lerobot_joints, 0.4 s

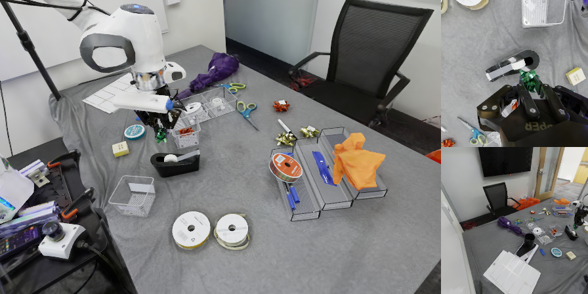R joints -8 7 -9 -140 3 144 -61, 451 -136 147, -6 3 -100, -65 76 6, 28. Camera 271 -752 633, 39 63 -67, 81 -58 -7
{"j1.pos": -8.0, "j2.pos": 7.3, "j3.pos": -8.8, "j4.pos": -139.7, "j5.pos": 2.9, "j6.pos": 143.7, "j7.pos": -61.3, "grip.pos": 31}

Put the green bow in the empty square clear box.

{"j1.pos": -10.8, "j2.pos": -0.7, "j3.pos": -12.3, "j4.pos": -149.8, "j5.pos": 1.3, "j6.pos": 148.4, "j7.pos": -51.9, "grip.pos": 31}
